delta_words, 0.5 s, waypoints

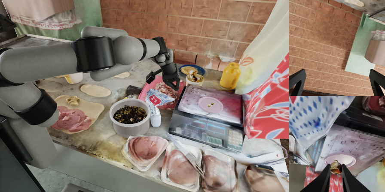R 143 454 656, 41 91 0, 7 -3 100, 16. L -612 238 807, 26 35 90, -94 29 16, 89. Camera 681, 0 61 79, 100 0 0

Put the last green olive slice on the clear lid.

R right 140 down 18 away 11 tipnear 2 ccw 10 tipright 7 close 1
